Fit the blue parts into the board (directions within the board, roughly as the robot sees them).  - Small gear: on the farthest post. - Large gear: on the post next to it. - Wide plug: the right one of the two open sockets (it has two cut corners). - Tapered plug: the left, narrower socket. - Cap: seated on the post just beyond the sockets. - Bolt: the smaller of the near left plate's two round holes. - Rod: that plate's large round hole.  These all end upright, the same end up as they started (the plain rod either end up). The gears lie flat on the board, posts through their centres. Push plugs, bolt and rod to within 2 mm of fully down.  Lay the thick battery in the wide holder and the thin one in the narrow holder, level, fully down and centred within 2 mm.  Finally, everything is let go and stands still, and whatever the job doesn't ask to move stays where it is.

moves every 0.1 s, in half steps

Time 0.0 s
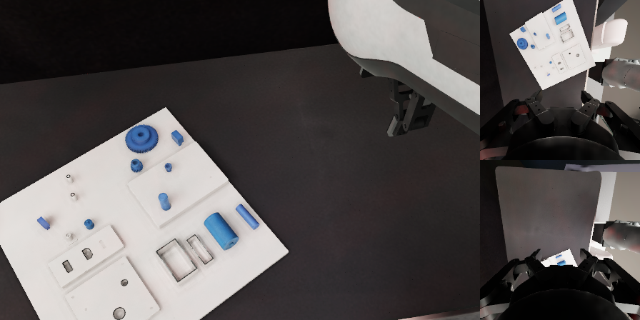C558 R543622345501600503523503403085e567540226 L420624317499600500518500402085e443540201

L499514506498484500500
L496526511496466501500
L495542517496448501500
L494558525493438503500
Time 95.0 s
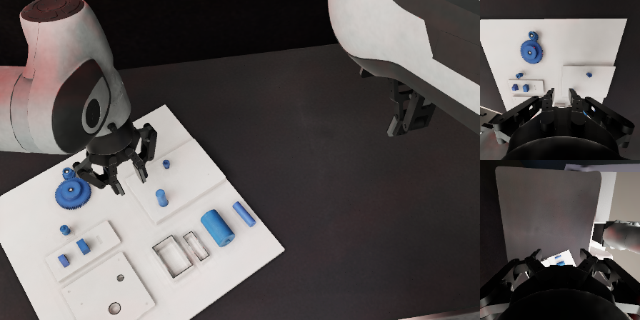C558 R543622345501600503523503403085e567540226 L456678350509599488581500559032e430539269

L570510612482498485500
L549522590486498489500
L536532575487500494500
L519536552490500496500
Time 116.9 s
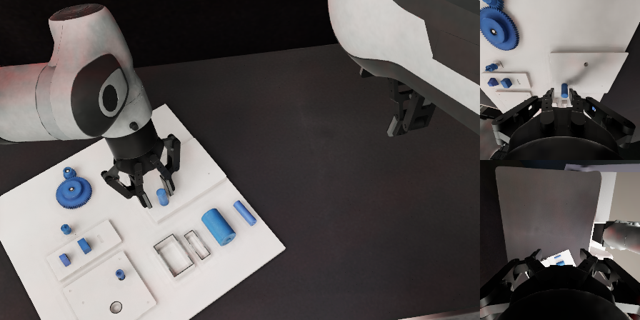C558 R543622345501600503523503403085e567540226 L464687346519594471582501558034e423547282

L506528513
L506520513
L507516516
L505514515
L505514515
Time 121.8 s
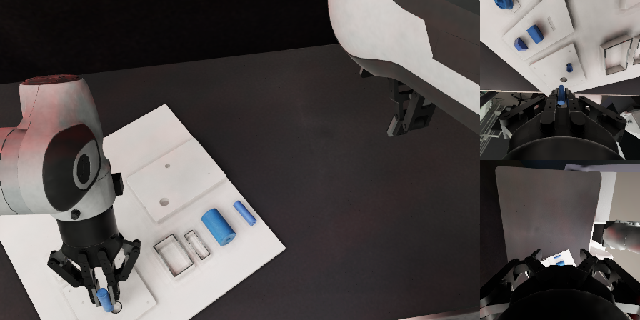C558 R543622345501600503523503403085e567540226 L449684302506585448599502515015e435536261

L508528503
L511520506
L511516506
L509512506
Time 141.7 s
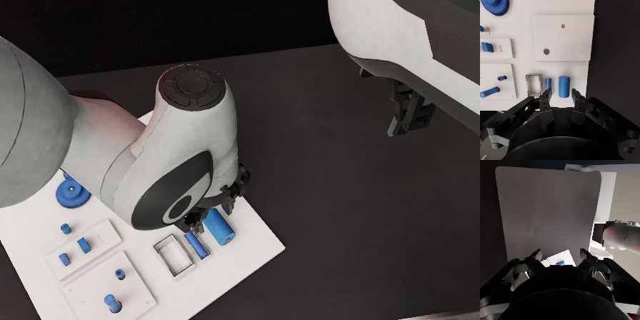C558 R543622345501600503523503403085e567540226 L488681334501600502581498558046e440537266

L513522508492500501500
L508518503492500501500
L506510503492500501500
L503502505
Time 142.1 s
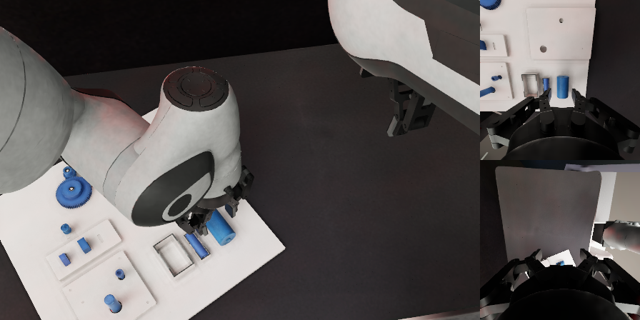C558 R543622345501600503523503403085e567540226 L489684334502600500581498558046e439539270

L501498506
L499498506
L501498506
hold
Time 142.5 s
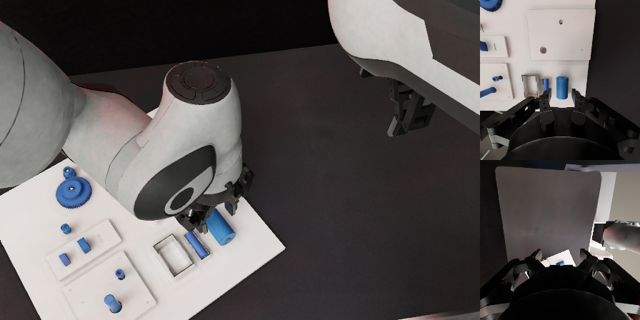C558 R543622345501600503523503403085e567540226 L489684335501600499581500558046e439539271

hold
hold
hold
hold
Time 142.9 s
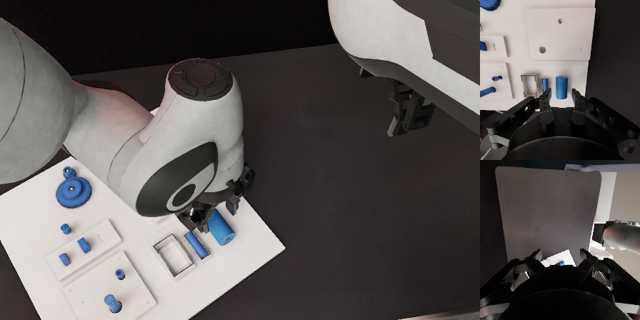C558 R543622345501600503523503403085e567540226 L490684335501600498581500558046e438540272

hold
hold
L498512500502498500500
L498526500
L500536500
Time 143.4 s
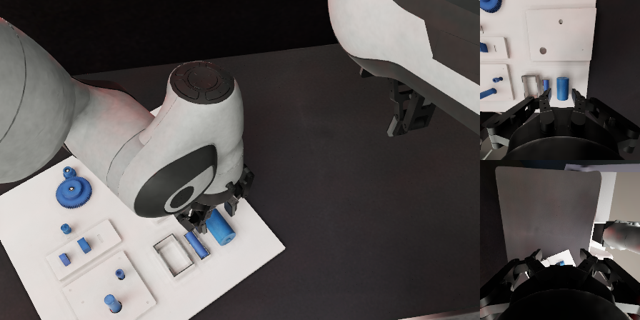C558 R543622345501600503523503403085e567540226 L489685334499600498582502558046e438540273

L504542501
L510536504501496494500
L511530506501496494500
L511518506501494494500
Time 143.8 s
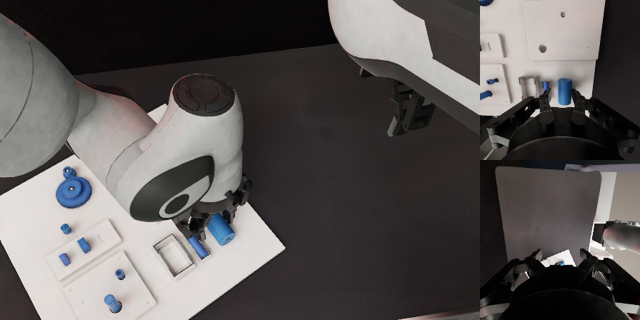C558 R543622345501600503523503403085e567540226 L488690334499600497582503557046e437542277

L511510508503494494500
L511502508505496495500
L509500508505496495500
L509500506505496495500
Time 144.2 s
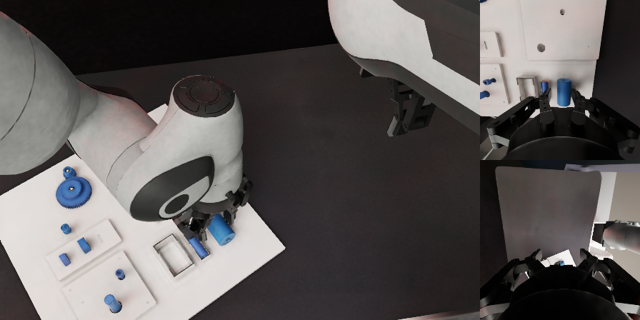C558 R543622345501600503523503403085e567540226 L489691334499600497581502558046e437543278

L509500506505496495500
L506500503
hold
hold
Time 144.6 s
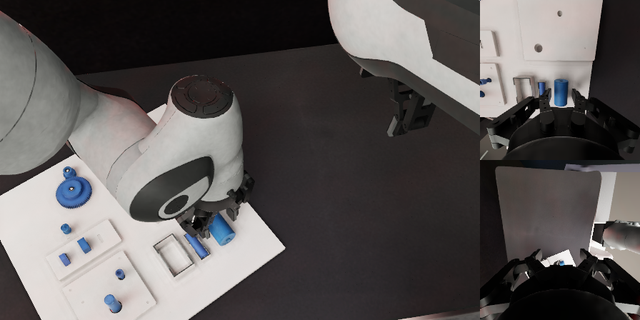C558 R543622345501600503523503403085e567540226 L490691335501600499581500559046e437543279

L499502496
L497502495
L499500496
hold
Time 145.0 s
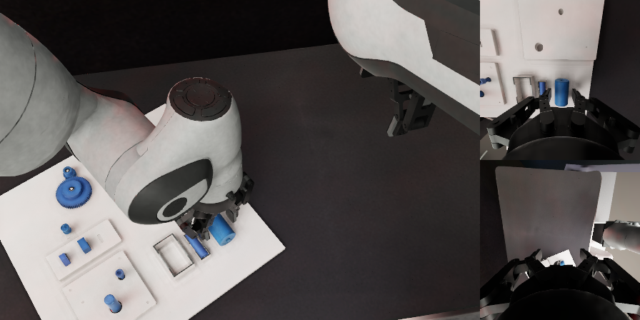C558 R543622345501600503523503403085e567540226 L490691335502600499581499559046e437543279

hold
hold
hold
L500498502500500502460
L500498502500500502460
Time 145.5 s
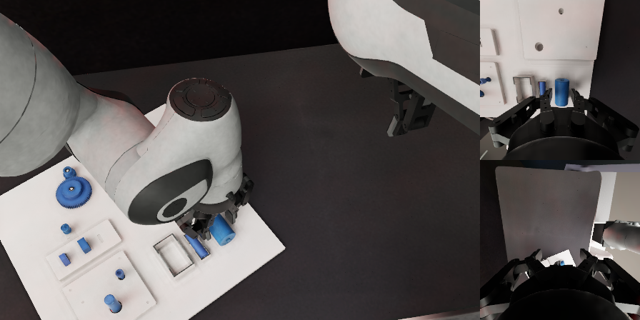C558 R543622345501600503523503403085e567540226 L490691335502600499581499559037e437543279

L500498502500500502460
L498498502500500502467
L498498502500500502470
L498498502500500502470
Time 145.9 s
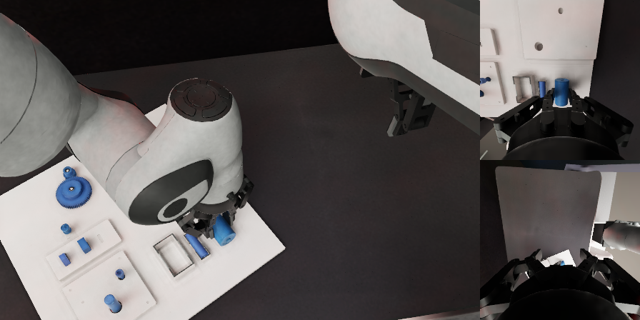C558 R543622345501600503523503403085e567540226 L490691335501600499581500559030e437543279

L498498502500500502470
hold
hold
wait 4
L498482500
